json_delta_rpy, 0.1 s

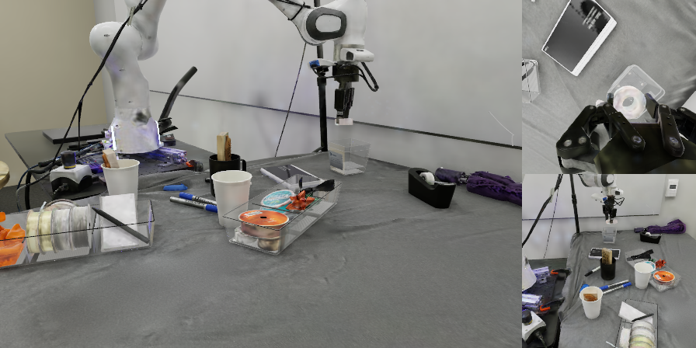R 459 481 172, -1 -4 -100, -44 90 -3, 53. Camera 1236 -448 353, -75 59 -29, 62 79 0

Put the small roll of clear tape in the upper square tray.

{"arm": {"position": {"x": -2.0, "y": 3.6, "z": -1.4}, "rotation": {"roll": 0.0, "pitch": 0.3, "yaw": -0.5}, "grip": 0.35}}
